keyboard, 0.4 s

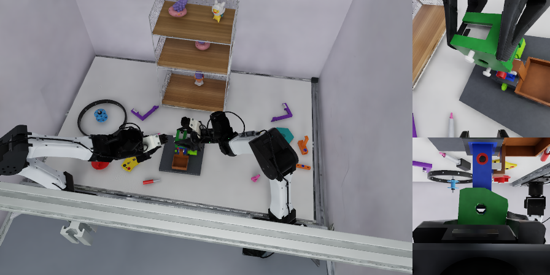R -97 1057 677, -96 25 12, -13 1 -99, 53. L -179 1056 642, 60 61 52, 30 44 -85, 21. Camera 1202, 1 84 54, 100 -1 0

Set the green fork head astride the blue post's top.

R> f11 x41
